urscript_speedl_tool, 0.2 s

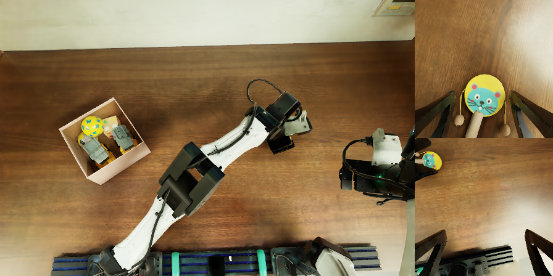R 374 597 134, 13 96 27, 99 -10 -12, 95. L 247 772 301, 51 85 12, 25 -1 -97, 68. Camera 792, 0 93 36, 100 0 0

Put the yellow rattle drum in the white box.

speedl(in_tool([0.000, 0.000, 0.000, 0.00, 0.00, 0.00]), a=5) # right
rq_move(0) # right
speedl(in_tool([0.000, 0.000, 0.000, 0.00, 0.00, 0.00]), a=5) # left
rq_move(73) # left
